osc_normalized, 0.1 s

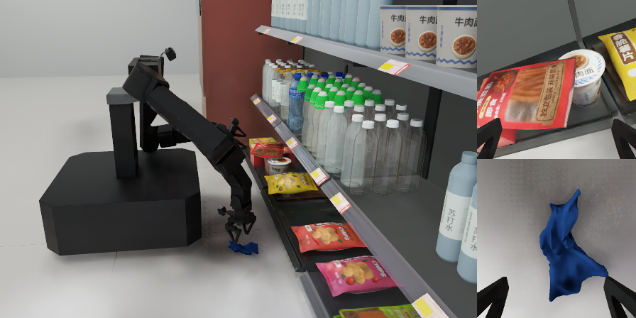R 345 -302 -7, 0 -2 -100, 65 76 -1, 84. L 435 235 218, 92 1 -38, -12 -94 -33, 99. Camera 142 -1757 858, 12 93 -34, 99 -13 0

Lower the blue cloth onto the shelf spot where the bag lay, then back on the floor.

[0.002, 0.000, -0.060, 0.005, 0.001, -0.006, -0.68, 0.000, 0.000, 0.000, 0.000, 0.000, 0.000, -0.97]
